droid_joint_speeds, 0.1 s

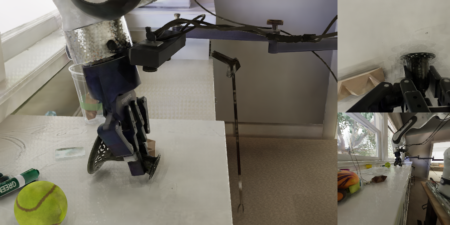R joints -13 0 -7 -124 0 108 -3, 429 -159 26, -26 8 -96, 27 96 0, 24. Camera 386 457 344, 0 -93 -36, -100 0 0

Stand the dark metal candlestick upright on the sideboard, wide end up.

[0.00, -0.10, 0.00, 0.11, -0.01, -0.19, 0.01, 1.00]
